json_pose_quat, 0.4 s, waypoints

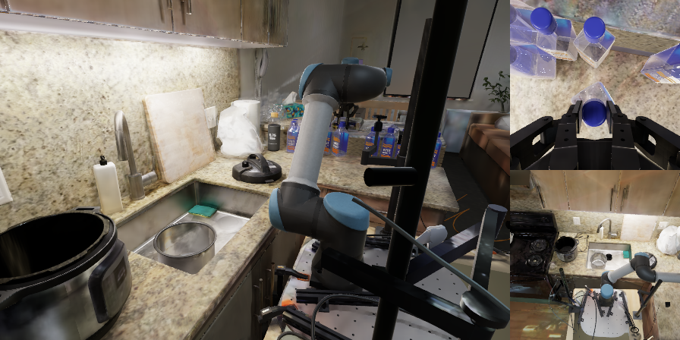R 82 -806 371, 2 -20 -98, -99 -10 0, 27. Camera -6 681 661, 33 -87 -37, -93 -36 0
{"arm": {"position": [0.082, -0.806, 0.371], "rotation": [0.068, 0.738, -0.667, 0.074], "gripper": 0.027}}

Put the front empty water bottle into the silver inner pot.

{"arm": {"position": [0.139, -0.655, 0.453], "rotation": [0.063, 0.792, -0.601, 0.084], "gripper": 0.000}}
